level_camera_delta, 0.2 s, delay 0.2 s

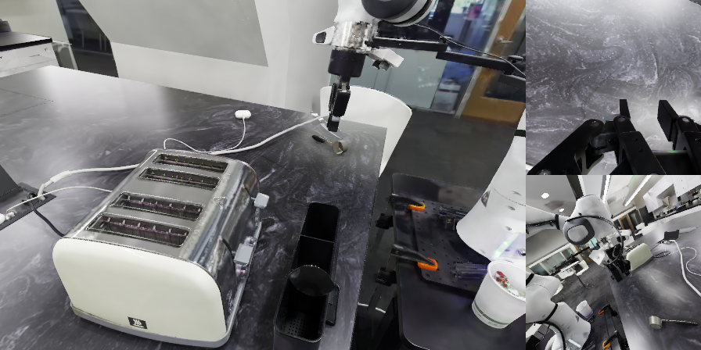R 179 294 648, -8 98 -19, -12 -20 -97, 33. Camera 464, 2 57 82, 100 -4 0

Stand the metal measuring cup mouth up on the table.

R519515564506530490499
